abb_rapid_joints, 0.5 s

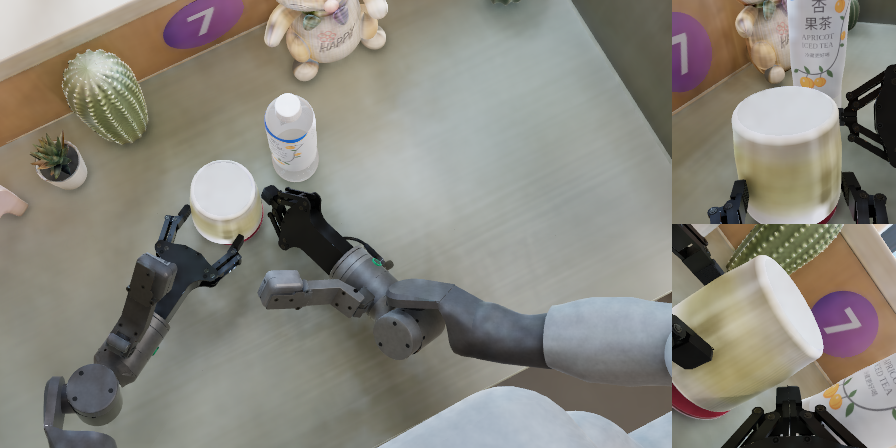R joints 10 20 -65 -75 -14 12 -40, 458 -13 62, 94 31 -14, 29 -57 77, 0. L joints -9 33 39 -72 -28 -17 -32, 451 74 57, 54 -81 -22, -83 -55 -1, 72. Camera 146 47 1149, 21 -11 -97, -45 -89 0
T_ROB_R: MoveAbsJ [10.4,20.0,-64.6,-75.0,-13.7,11.8,-39.9], vmax, fine, tool0;
T_ROB_R: g_MoveTo 0.0;
T_ROB_L: MoveAbsJ [-9.3,33.3,39.1,-71.6,-28.5,-16.9,-32.1], vmax, fine, tool0;
T_ROB_L: g_MoveTo 72.4;

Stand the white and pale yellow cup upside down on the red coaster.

T_ROB_R: MoveAbsJ [10.7,18.3,-65.1,-71.6,-14.1,8.6,-40.7], vmax, fine, tool0;
T_ROB_L: MoveAbsJ [-9.4,30.6,39.6,-68.2,-27.3,-19.3,-33.8], vmax, fine, tool0;
T_ROB_L: g_MoveTo 72.3;
